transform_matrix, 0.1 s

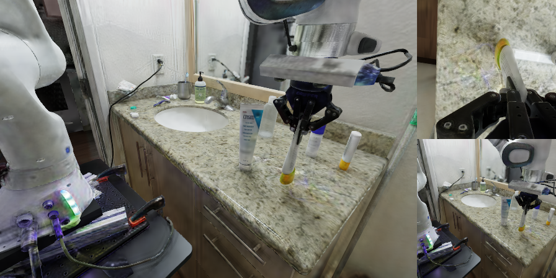R 398 -399 147, 9 1 -100, -1 100 1, 2. Camera -22 -512 330, 66 60 -44, 68 -73 2
matrix: -0.996 -0.012 0.093 0.398 -0.012 1.000 0.009 -0.399 -0.093 0.008 -0.996 0.147; gripper: 0.002

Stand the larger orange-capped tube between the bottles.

matrix: -0.996 0.008 0.086 0.398 0.008 1.000 0.000 -0.393 -0.086 0.001 -0.996 0.151; gripper: 0.000
